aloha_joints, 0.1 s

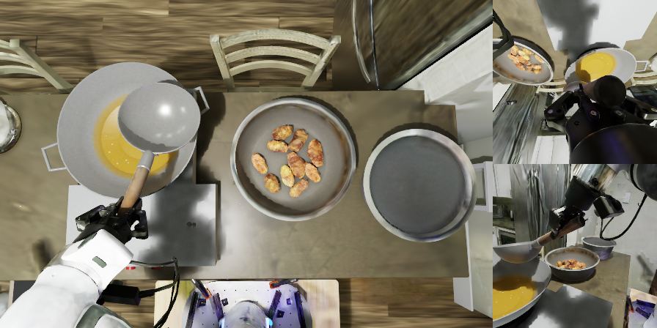R joints 6 -35 25 -131 -5 125 41, 434 238 381, 52 -6 -85, 13 99 1, 31. Camera 454 -13 1011, 10 1 -99, -1 -100 -1
[0.101, -0.607, 0.436, -2.281, -0.096, 2.183, 0.707, 0.35]

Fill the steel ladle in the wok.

[0.119, -0.578, 0.486, -2.341, -0.114, 2.309, 0.713, 0.00]
